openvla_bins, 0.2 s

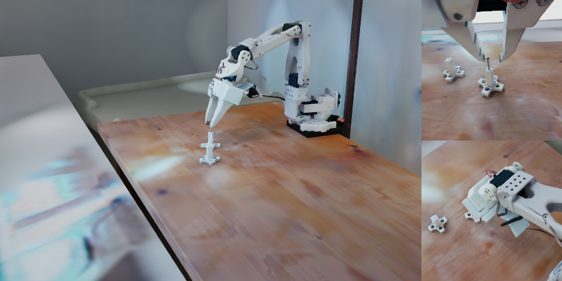R -1 -44 1132, -38 91 14, -43 -31 85, 20. Camera 409, 0 -94 -35

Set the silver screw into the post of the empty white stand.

128 130 128 128 128 127 41
